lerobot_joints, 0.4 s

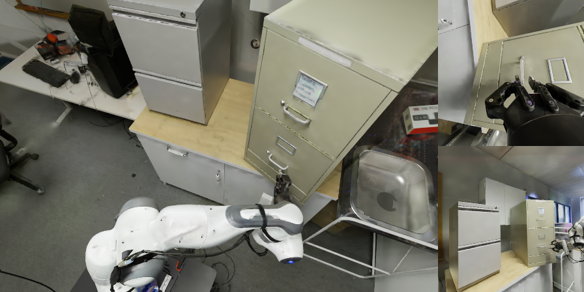R joints -30 19 -24 -107 94 107 -23, 609 -390 224, 91 34 -23, 26 -6 96, 36. Camera 104 -367 1109, 49 25 -83, 43 -90 -1
{"j1.pos": -29.8, "j2.pos": 18.6, "j3.pos": -24.1, "j4.pos": -106.9, "j5.pos": 93.8, "j6.pos": 107.4, "j7.pos": -23.1, "grip.pos": 39}

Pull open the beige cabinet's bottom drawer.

{"j1.pos": -29.1, "j2.pos": 21.0, "j3.pos": -22.7, "j4.pos": -104.2, "j5.pos": 94.9, "j6.pos": 106.9, "j7.pos": -21.2, "grip.pos": 39}
